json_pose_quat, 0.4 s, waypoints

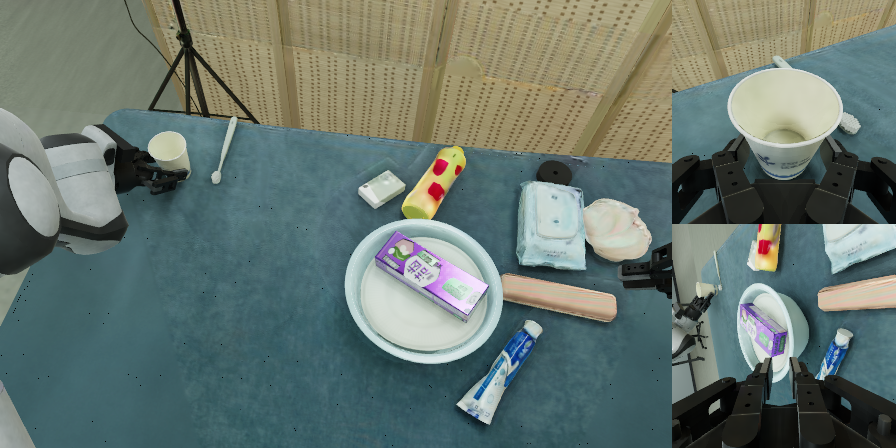R 446 -318 238, 14 75 -65, -12 -63 -76, 17. L 696 455 36, 69 -44 -58, -53 -85 1, 63. Camera 90 34 847, 53 7 -84, 13 -99 0
{"right": {"position": [0.446, -0.318, 0.238], "rotation": [0.419, -0.903, 0.085, -0.038], "gripper": 0.017}, "left": {"position": [0.696, 0.455, 0.036], "rotation": [0.130, 0.854, -0.242, 0.442], "gripper": 0.063}}

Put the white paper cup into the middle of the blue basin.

{"left": {"position": [0.693, 0.450, 0.066], "rotation": [0.131, 0.850, -0.249, 0.445], "gripper": 0.064}}
